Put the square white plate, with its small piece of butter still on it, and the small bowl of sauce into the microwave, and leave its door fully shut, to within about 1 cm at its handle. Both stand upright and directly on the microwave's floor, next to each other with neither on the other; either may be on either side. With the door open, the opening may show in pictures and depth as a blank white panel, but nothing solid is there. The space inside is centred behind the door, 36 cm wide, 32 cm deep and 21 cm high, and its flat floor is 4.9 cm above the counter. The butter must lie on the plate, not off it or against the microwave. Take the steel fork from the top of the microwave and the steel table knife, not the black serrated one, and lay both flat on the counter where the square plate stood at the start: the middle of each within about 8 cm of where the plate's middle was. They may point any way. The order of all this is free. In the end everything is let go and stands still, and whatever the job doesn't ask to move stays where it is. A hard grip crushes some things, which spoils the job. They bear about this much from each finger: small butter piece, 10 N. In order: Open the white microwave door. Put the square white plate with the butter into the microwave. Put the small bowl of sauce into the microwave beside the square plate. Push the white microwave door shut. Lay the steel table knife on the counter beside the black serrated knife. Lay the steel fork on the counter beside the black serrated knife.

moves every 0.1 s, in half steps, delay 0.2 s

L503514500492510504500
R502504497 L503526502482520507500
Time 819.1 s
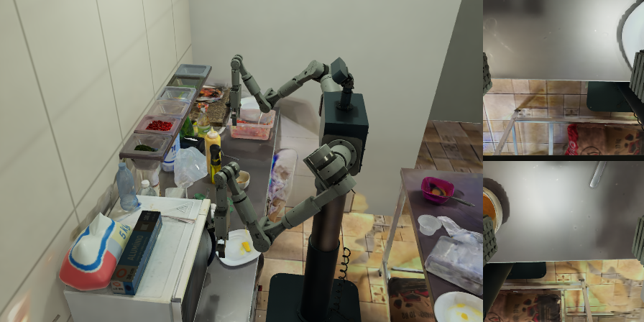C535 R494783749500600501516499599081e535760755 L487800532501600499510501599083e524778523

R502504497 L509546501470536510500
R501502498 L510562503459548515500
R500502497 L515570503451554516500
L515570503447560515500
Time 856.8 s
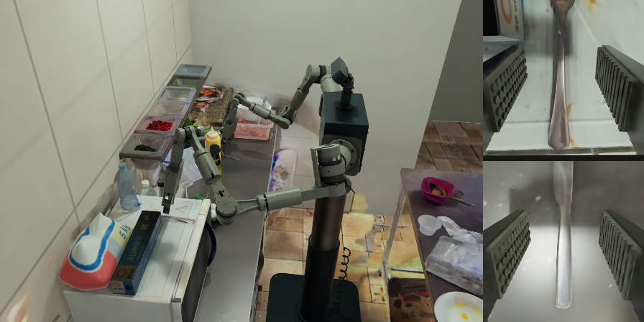C535 R477843775481597512547498588046e561782752 L435768553481598503515500599046e493722503

R503522500 L501522498
R503506500 L501506498
hold
hold
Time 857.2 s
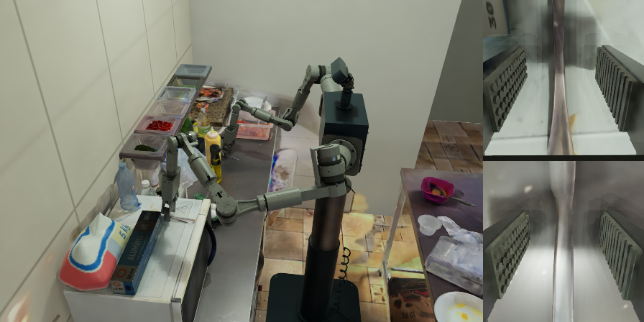C535 R478851775480597511547500588046e564784750 L435775553487599503517499599046e492724506

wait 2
R500508500500500500491 L500512500500500500490
R500516500500502500491 L500522497500500500490
R500510500500502500460 L500516497500500500460
R500502500500502500465 L501506498500500500466
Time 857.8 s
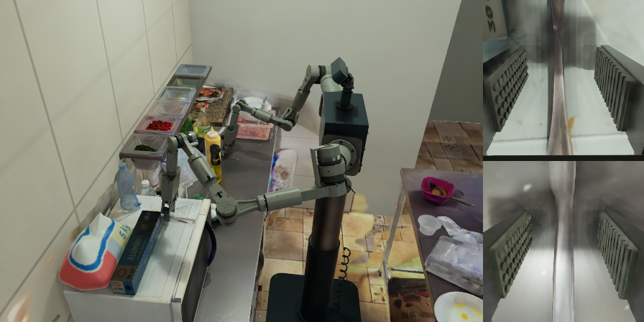C535 R478852775480597511547500588039e564784750 L435776554487599503517499599040e492724506

R505508494498502499477 L500500500500500500478
R502502497498500499486 L500500500500500500491
R504502498498500499486 L500500500500500500491
R501502498500500500486 L500500500500500500491
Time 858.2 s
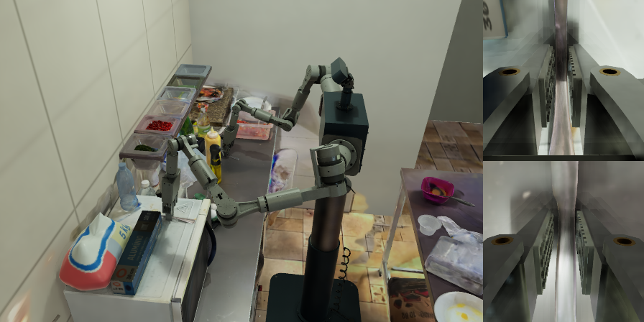C535 R477852776480597511548500588015e564784750 L435777553487599503517499599009e493725505

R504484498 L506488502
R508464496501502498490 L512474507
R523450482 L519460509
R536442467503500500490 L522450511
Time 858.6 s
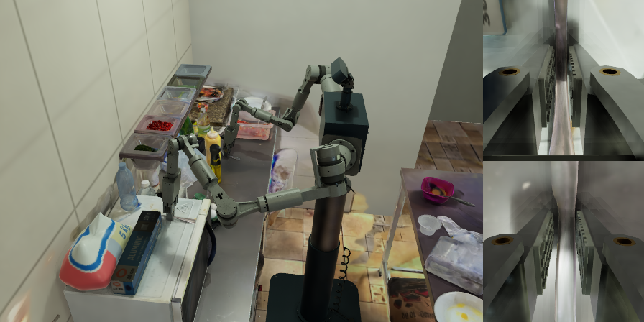C535 R479851775481598511548500588015e565785750 L436777554487599503517500599009e493725505

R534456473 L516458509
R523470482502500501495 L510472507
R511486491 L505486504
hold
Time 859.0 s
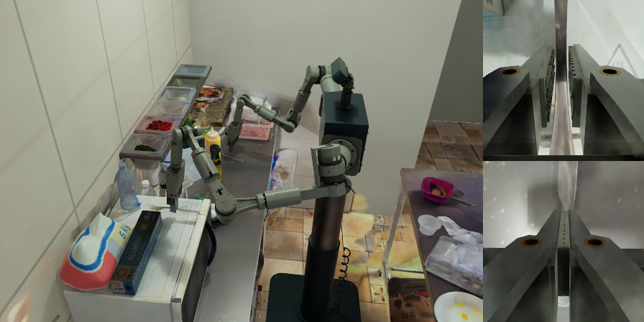C535 R485840769481598512548498588000e567786749 L440768556487599503517500598009e492721506

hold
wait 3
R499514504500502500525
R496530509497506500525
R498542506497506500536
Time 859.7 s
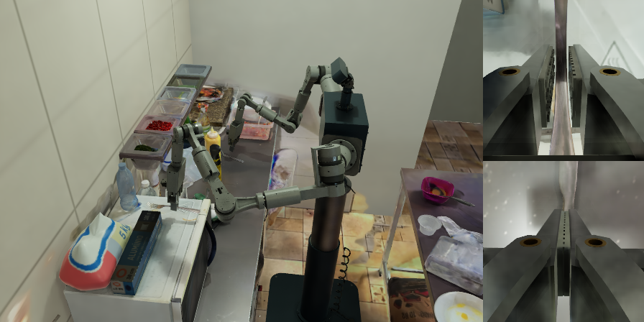C535 R486840769481597512549498587001e568787748 L440767556487599503517500598009e492721506

R499546504498504499519
R502542501498502499513
R502534501497500500505
R503520500
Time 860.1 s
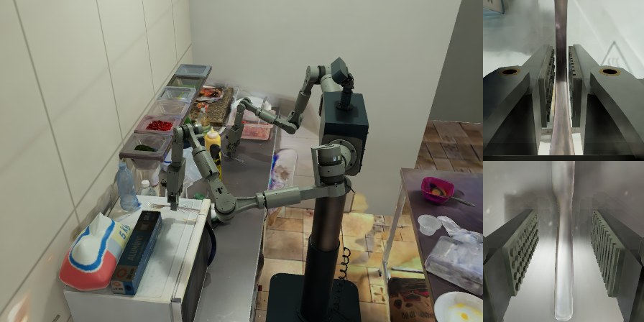C535 R485848770481598512552499586036e570787747 L440767556487599503517500598009e492721506

R503506500
hold
hold
R500508497
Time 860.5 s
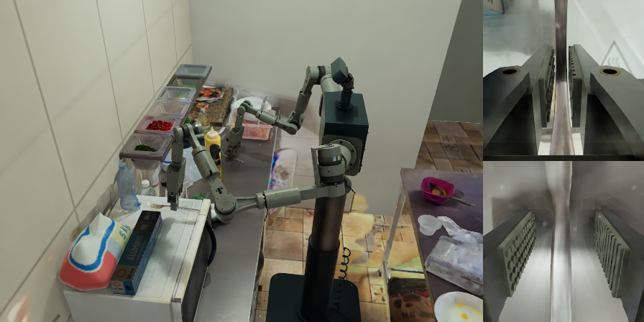C535 R486852770482598511552500586038e571788747 L440767556487599503517500598009e492721506

R498516496502500501500
R498510496502500501462
R498502499500500500461
R500500500500500500473
R500500500500500500486
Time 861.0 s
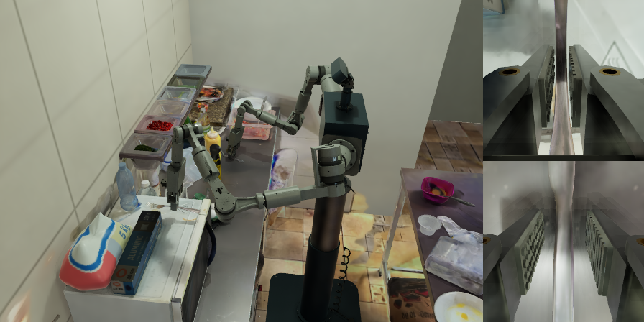C535 R485852770481597511552500586021e571788747 L440767556487599503517500598009e492721506

R513518492498500496486
R506504499498500499486
hold
hold
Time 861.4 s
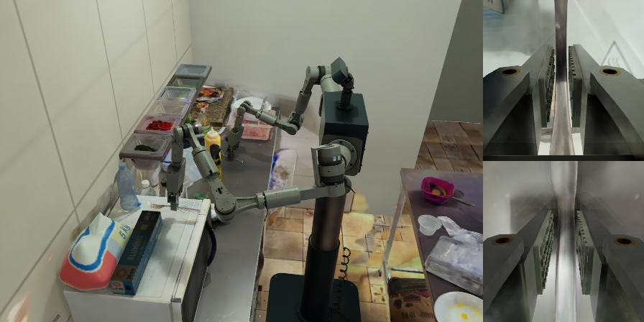C535 R484852770480597512552500586015e571788746 L440767556487599503517500598009e492721506

hold
R500504500501500498514
R500506500
R500504500498500499485
R503502500498500499478
R502500501500502500485
R503502500500502500486
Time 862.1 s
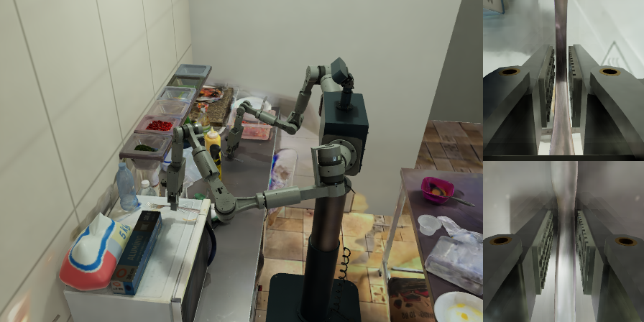C535 R484852771480597512551500586015e570788747 L440767556487599503517500598009e492721506

R503502500500500500486
R503502500500500500486
R504484498
R508466496
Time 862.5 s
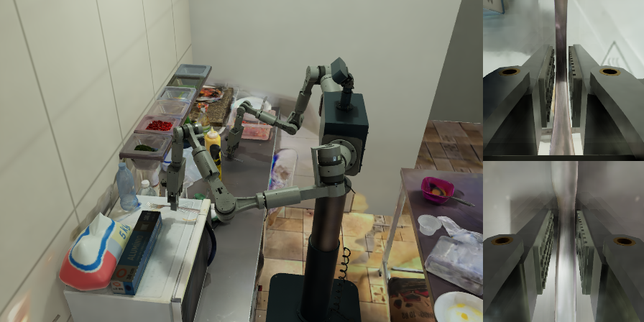C535 R484852771480597512551500586015e570788746 L440767556487599503517500598009e492721506

R523452482
R537442470501500498490
R534454473
R521468481
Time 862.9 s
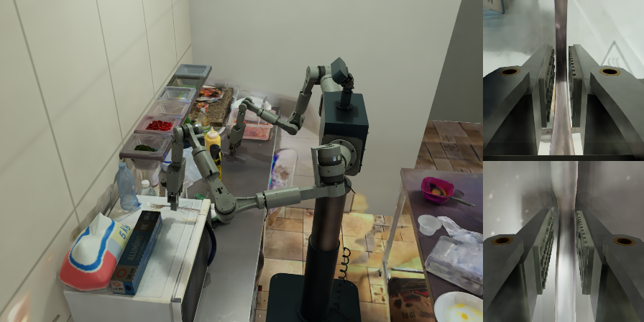C535 R489845767482598511551500586015e572788746 L440767556487599503517500598009e492721506

R511486491
hold
hold
hold
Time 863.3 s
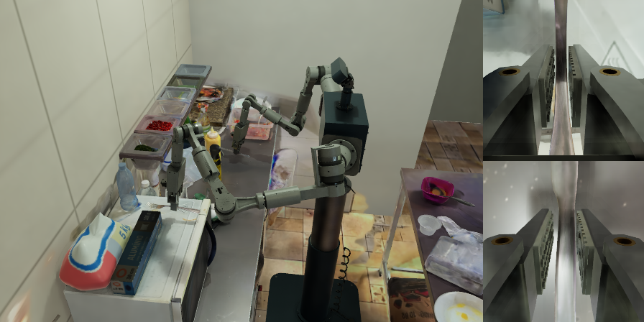C535 R493839764482598511551499586015e573789745 L440767556487599503517500598009e492721506

hold
R512492484500492497490 L520500510500492500491
R524486468499484492490 L539500518501486498491
R537478450498474489490 L568504535500478497491
R545474439497468488490 L592504547500468497491
R547472435495466486490 L606504558502466497491
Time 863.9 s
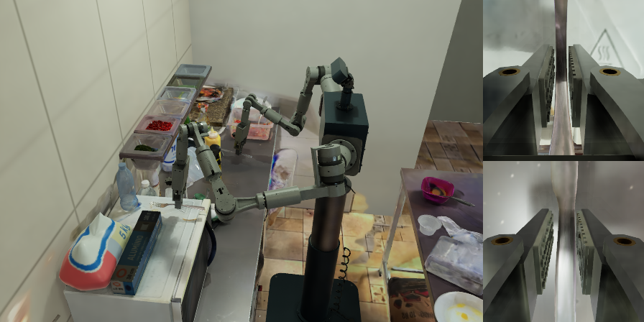C535 R497838758486599509544498590015e574789746 L446766559487599502508499600009e492722507

R547472435495466486490 L612504560502464497491
R541474431495468489490 L614504561501464496491e499546576
R537476426497468490490 L614504561501462496491e501546590
R529478422498470496490 L616508565504462495491
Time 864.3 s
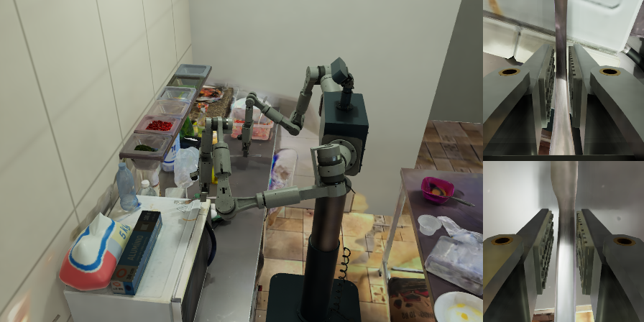C535 R508832744495600503520498598015e573789746 L469767570490599499479499598009e491728516

R523480418497472500490e494498491 L616512562502464497491
R518484414496474502490e494500488 L603538553500468497491
R513488418498476503490 L588562542500472497491
R506490413498480506490 L562594520498480499491e547590527
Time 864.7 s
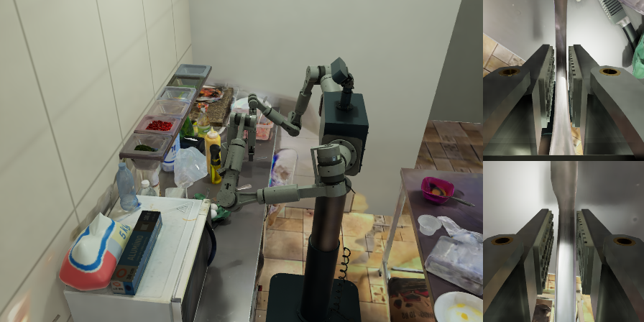C535 R514828727497600500499500600015e572788745 L493770583493600497450499586009e493738532

R504492414499480509490 L540616507497488500491e560604499
R498494422499480512490e447454565 L521626495497494500491
R496494420501480513490e448462531 L505632484
R497494419499482512490 L498632479496500502491
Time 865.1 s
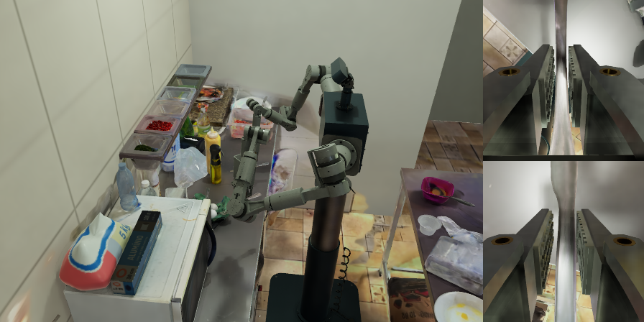C535 R516826708492600497484502599015e566784751 L504790587493600496438499579009e502754536

R495494415497482510490 L497628478e564566450
R496496410497482510490 L498632476496500502491e567564455
R496494410497482510490 L501634478496498502491
R496496410497482510490e475494457 L499624477494500501491
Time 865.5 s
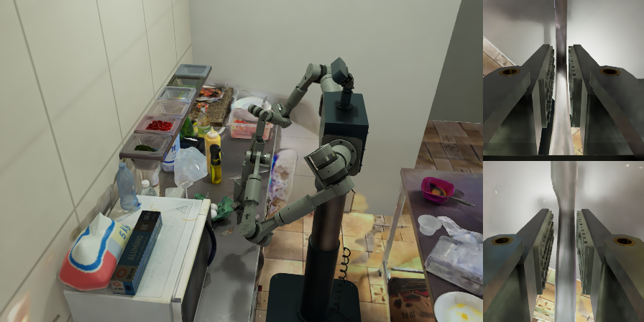C535 R515825690484599494471501596015e558780750 L502818584490599494439499579009e513767524

R496496408496484509490e472490457 L499616477494500501491
R496496413497484508490 L503590482e541528485
R496498413497482508490 L502562487e534524495
R496498413498482506490 L505544494
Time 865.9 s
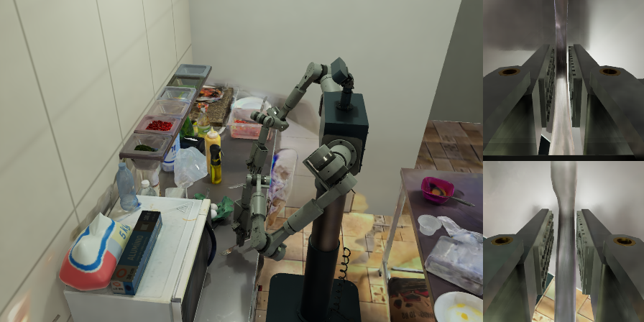C535 R513824671478597490460500592015e554780739 L501843580489599492439500579009e523774517

R496498410496484505490 L501532498
R495498412496484505490e473482456 L501518498499500502516
R496500410496482505490e469476455 L501506498499500502516
R495500412496482505490 L502502501500500500514
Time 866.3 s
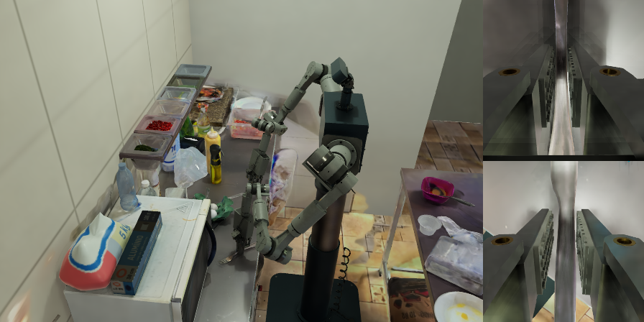C535 R512824652475596485449500586015e550778728 L501851579489599491438500579010e527777516

R495500412496484505490 L500500500500500500505
R496500410496484505490 L500480500
R496500413498482503490e475470450 L501460498
R492506412498484503490e471464452 L498456472
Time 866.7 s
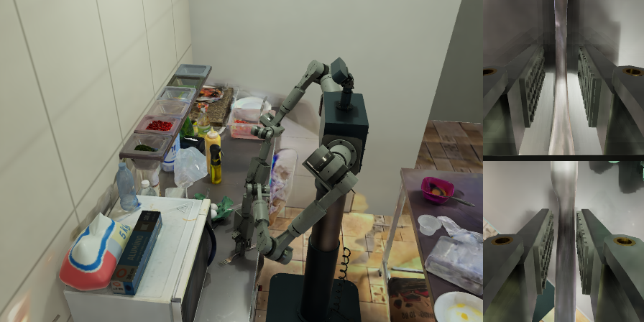C535 R511825634474594479438501579015e546774717 L502851579488599491438500579023e527777516

R487512409498484506490 L495454446
R481534414499486504490 L493458411
R473554421498488503490 L495462385
R467574444500494500490e492476460 L496466380e542486402
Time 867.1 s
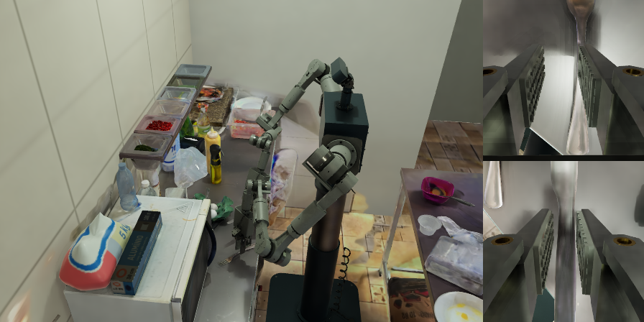C535 R509827614474593474429500571015e542769706 L501842572488599491439500579023e527775509

R462586460e491474461 L495468392e547488415
R470574480 L500478426
R487558491 L499484447
R496540495 L500492476
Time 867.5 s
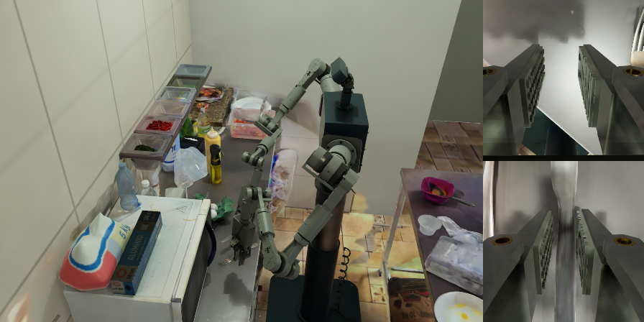C535 R501841603474592472426500568015e542765697 L501835551488599491439500579023e533772492

R497530500 L499498492e512508501
R499516502500500500515 Le511514508
R499506504502500501515
R502502501500500500514
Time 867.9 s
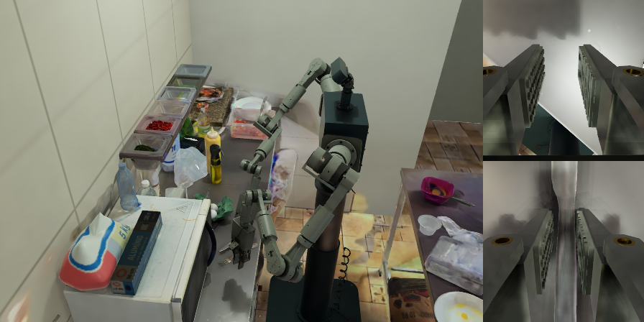C535 R499850601474592472426500567015e541763694 L500833545488599491439500579023e535770487

R501500498500500500506
hold
hold
hold
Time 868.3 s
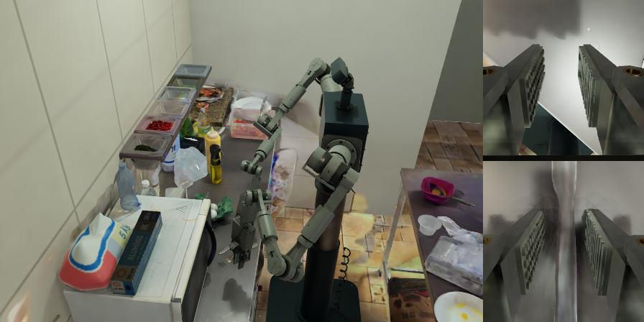C535 R500851601474592472426500568027e541763695 L500833545488599491439500579023e536771487

hold
R500482500
R500464500
R506442512
R514428528
R521416545e461480561
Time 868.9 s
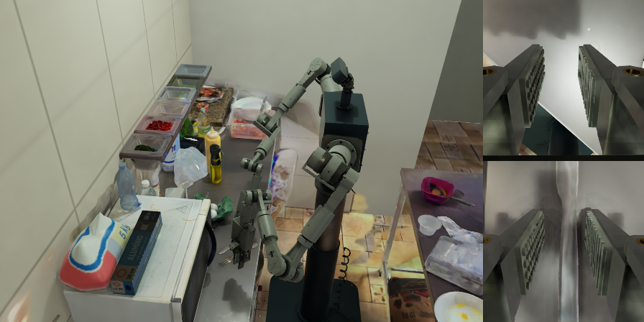C535 R501846602474593472426500568027e539761696 L500833545488599491439500579023e536771487

R529410556e456476567
R524420555
R523432544
R515452531
